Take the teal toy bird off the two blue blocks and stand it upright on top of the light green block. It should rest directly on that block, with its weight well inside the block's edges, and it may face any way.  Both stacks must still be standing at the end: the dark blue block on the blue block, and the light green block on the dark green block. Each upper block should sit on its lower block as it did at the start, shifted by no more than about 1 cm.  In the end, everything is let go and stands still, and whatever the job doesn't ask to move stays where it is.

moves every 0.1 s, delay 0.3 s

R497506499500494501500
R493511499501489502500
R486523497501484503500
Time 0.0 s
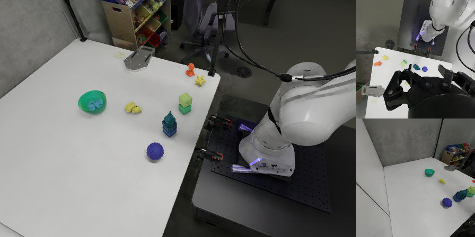C556 R533569379514597479484481403087e615514321

R480533497502482504500
R482532498502484503500
R482536498502484503500
R480537499502483504500
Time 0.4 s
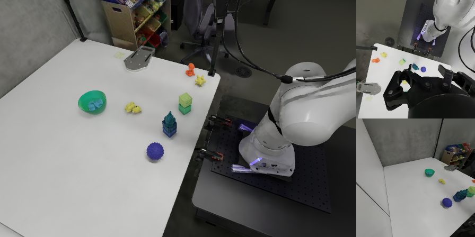C556 R530574378514597481496481402087e615514322

R481535499502483504500
R480538499501482504500
R479540499501481504500
R481537499501482504500
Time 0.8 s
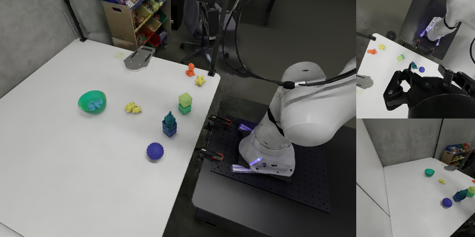C556 R524585376514598484512482402087e614514324

R480538499502481504500
R479539499502480504500
R481536499502481504500
R480538499501480504500
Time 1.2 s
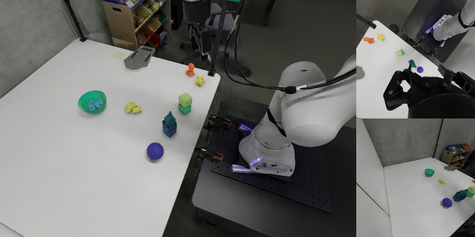C556 R519595375514598486527483405087e612513326

R479540499501479505500
R481537500501481504500
R481539499501480504500
R480540499501479504500
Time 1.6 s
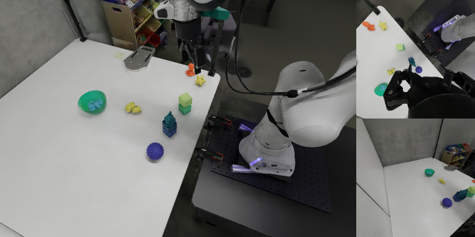C556 R512607374512599491547486413087e608511329

R481537499501481504500
R481539500501481504500
R480541500502480504500
R481538500502481504500
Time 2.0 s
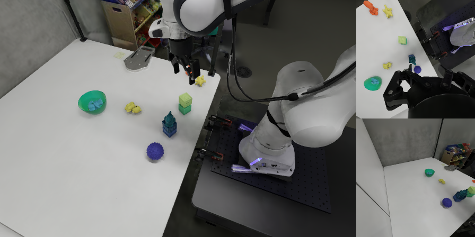C556 R507617372510599493562488422087e603510332

R482540500502481504500
R481542500501481504500
R483539500501482504500
R483542500501483503500
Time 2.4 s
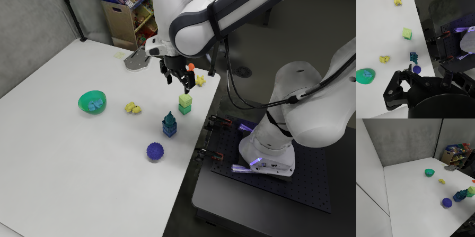C556 R501629371508600496575491435087e595509334

R483542499500483503500
R484540498500485503500
R488528500500489503500
R491524501500490503500
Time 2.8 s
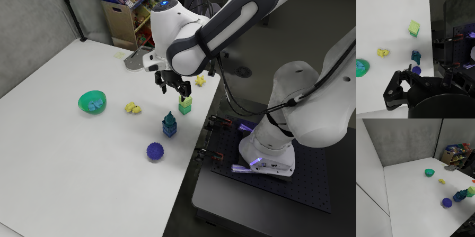C556 R496642370505600499587495451087e584509335

R492521501500491503500
R493519501499492503500
R494518500499492503500
R495516500500493503500
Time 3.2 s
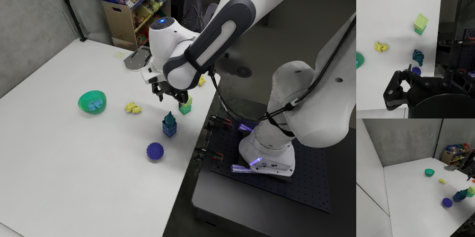C556 R494650370504600500591496460087e575509335

R495513501500494502500
R496512501500495502500
R496510501500495502500
R497510501500495503500
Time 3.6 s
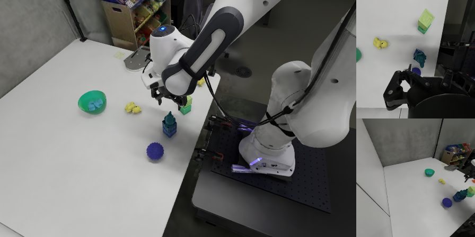C556 R493655370502600499594498466087e569510335

R497509501500496502500
R498506500500497502500
R498503500
R497501500
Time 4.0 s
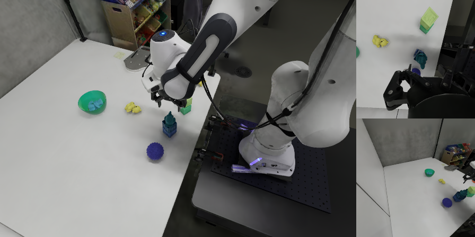C556 R492658370502600500596498471087e566511335

R497500500
R498500500
hold
hold
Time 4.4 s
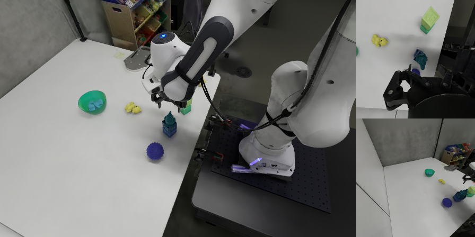C556 R492659370502600500596498472087e564511335

hold
hold
hold
hold
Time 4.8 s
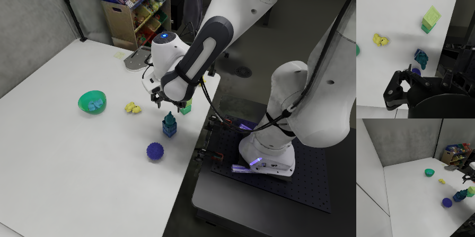C556 R492659370500600500596500473087e564511335

R499507499500499500500
R498514498500498500500
R499527499500496500500
R499535499500496499500
R499533500500496499500
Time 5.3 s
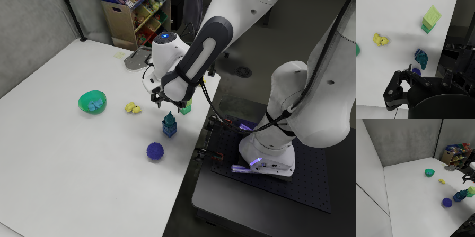C556 R492660370500600500596500473087e563511335

R499532501501496498500
R497528503501496499500
R496524504500497499500
R495518505
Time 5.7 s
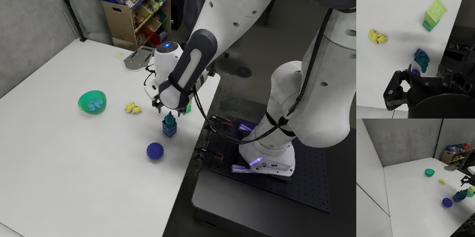C556 R492669368499600499597501477087e555514334

R494515505
R493512504
R493511503
R494512502
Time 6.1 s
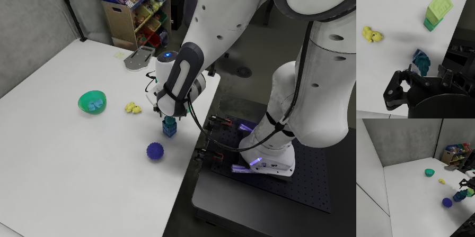C556 R493675369500600500598500479087e549517333

R494510502
R494509502
R494509502
R494507501
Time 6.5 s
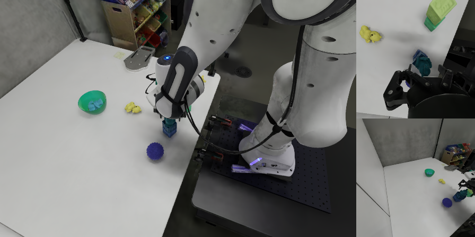C556 R493677369500600500598500480087e545518334

R494505501
R494503501
R494502501
R495502501499500500460
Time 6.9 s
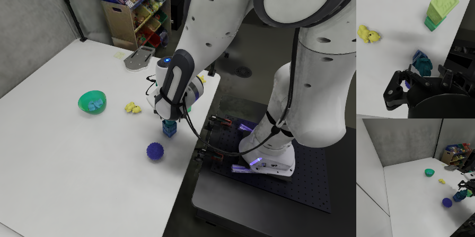C556 R493680369500600500598500480087e543520334

R497501501499500500460
R499501500500500500460
R500500499500500500466
R501500498500500500475
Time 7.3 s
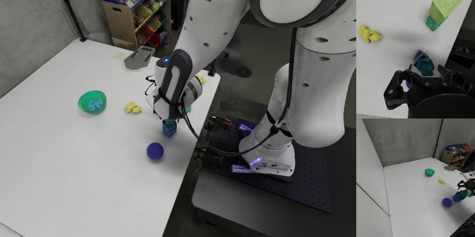C556 R491680370500600500598500480080e543520335

R500499499500500500484
R501499499500500500493
R501499499500500500494
R501499499500500500494
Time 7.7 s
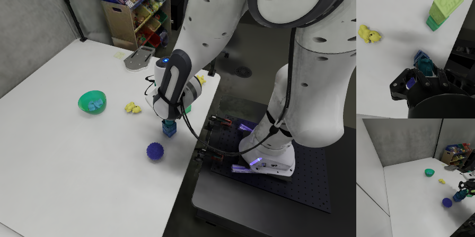C556 R491680370500600500598500480047e542520335

R501499499500500500494
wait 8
R501495499
R501491499
R501480499
R501470499
R502468498
R503470496
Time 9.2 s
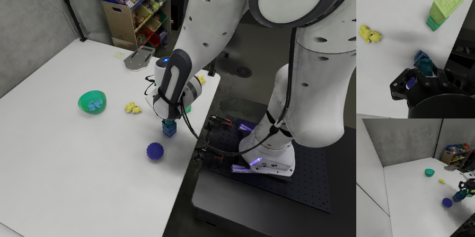C556 R491680370500600500598500480047e543520335

R504479495
R505488496
R505494497
R504497498
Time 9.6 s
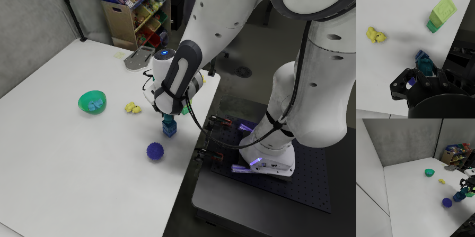C556 R490672370499600500598501481047e549516334

R504498499
R503498499
R502497499
R501497499
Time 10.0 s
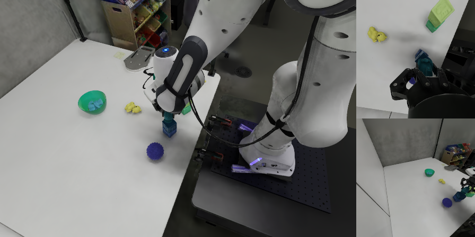C556 R491671370499600500598501481047e552515334

R500498499
hold
hold
hold
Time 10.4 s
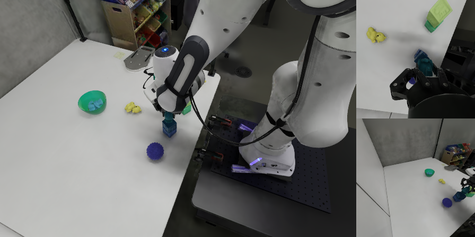C556 R491670369500600500598500480047e552515334

hold
R503500507
R506499513
R513497526
R518496536
R520495539
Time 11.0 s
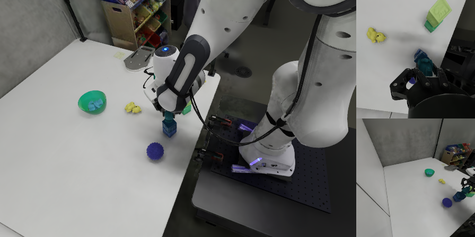C556 R491670370500600500598500479047e553515334

R522494542
R522494543
R522495545
R516496535
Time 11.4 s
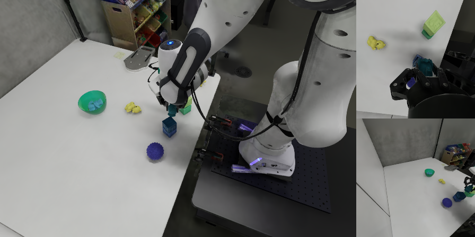C556 R496669379500600500598500478047e554515336

R515497537
R514497539499497500490
R515498544
R517503548
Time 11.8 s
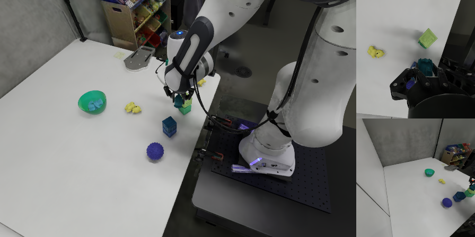C556 R504668391500600500597500478047e557514340

R517508547
R513511540
R508520530
R502526522
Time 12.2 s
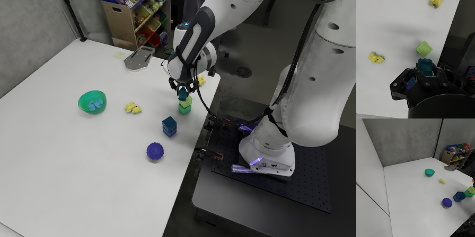C556 R509666402499600499598500478047e557515343

R499529516
R497526515
R496524514
R496522513
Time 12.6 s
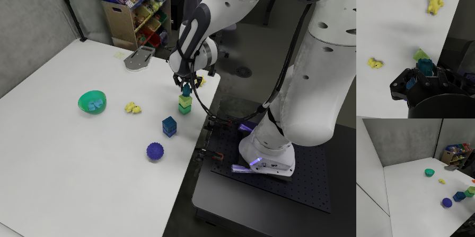C556 R513669407500600498598500478047e555516346

R496520512
R496519512
R496518512
R496517512
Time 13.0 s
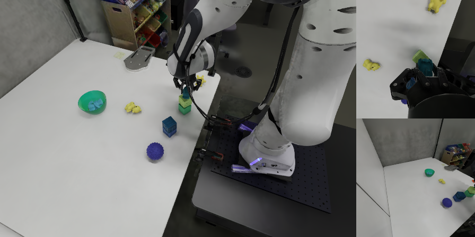C556 R513674408501600498598499479047e551519349

R496518511
R496515511
R496513510
R496511510
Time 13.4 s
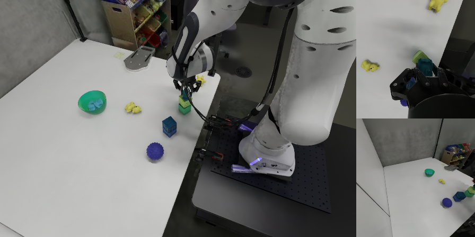C556 R513677408501600498598498479047e549520350

R496510510
R496509510
R496509510
R498508509
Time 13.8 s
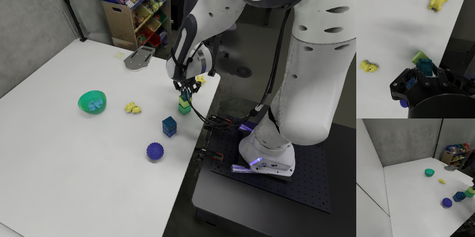C556 R513678408501600498598498479047e547521351

R499507506
R499504504
R499501501
hold
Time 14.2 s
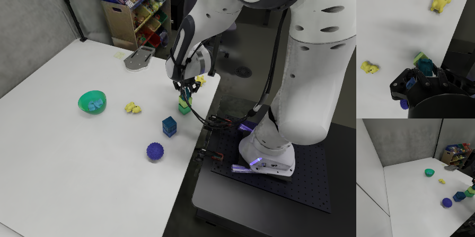C556 R512680410500600499598500480047e546522352

hold
hold
hold
hold
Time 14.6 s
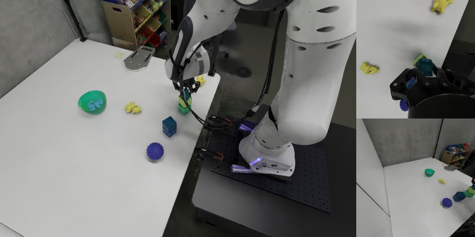C556 R512681411500600499598500480047e545523353

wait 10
R500499499500500500527
R500499499500500500527
R501499499500500500526
R501499499500500500518
R501500499500500500509
hold
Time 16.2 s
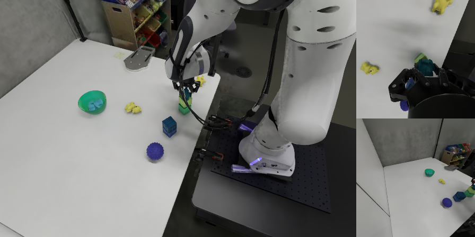C556 R512680411500600499598500480060e545523353

hold
hold
hold
hold
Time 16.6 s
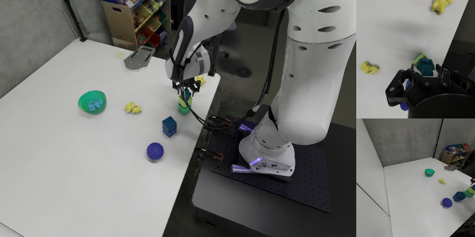C556 R512680411500600499598500480074e546523353

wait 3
R500495500500500500513
R500490500500500500513
R500475500500500500511
R500462499
R500446495
R500435492
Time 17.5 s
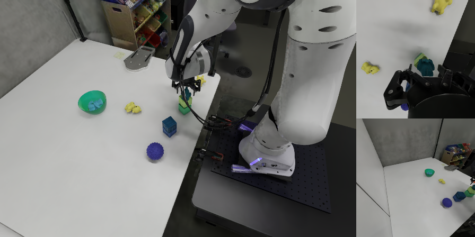C556 R512679412499600500598501481087e548521352

R501440490
R502449489497502500500
R504468490498502499500
R504484492
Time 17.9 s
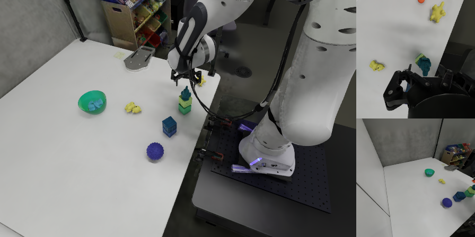C556 R511663413500600501598501482087e557516347

R504495493499502498500
R504500495499501497500
R503501497499501497500
R502500498499501497500
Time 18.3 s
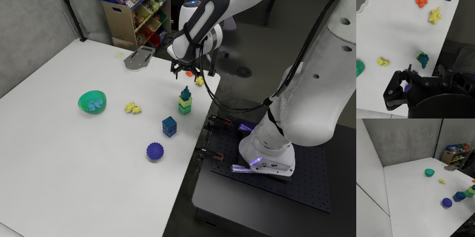C556 R511655412498600500598502481087e567512344

hold
hold
R500498502
R499498503
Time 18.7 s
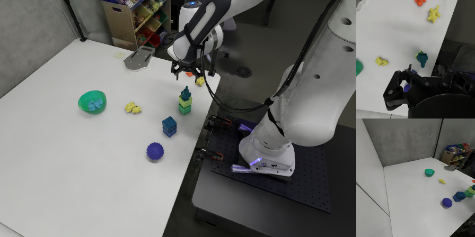C556 R512656410499600500598500481087e567512343

R499498503
R499499502
hold
hold
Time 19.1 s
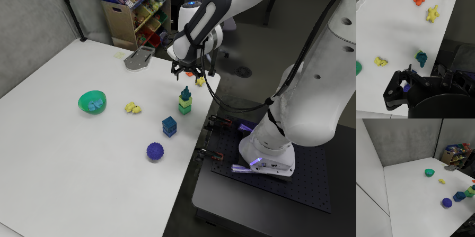C556 R512655411500600499598500480087e567512343

hold
hold
hold
hold
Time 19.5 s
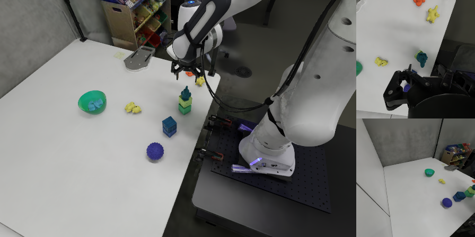C556 R512655411500600499598500480087e567512343

hold
hold
hold
hold
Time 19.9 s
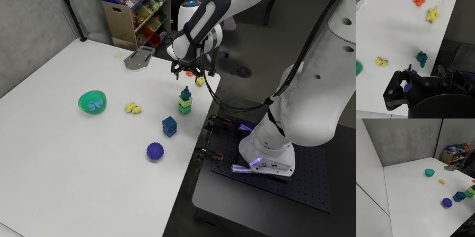C556 R512655411500600499598500480087e567512343

hold
hold
hold
hold
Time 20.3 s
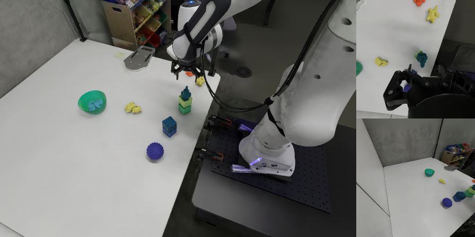C556 R512655411500600499598500480087e567512343

done
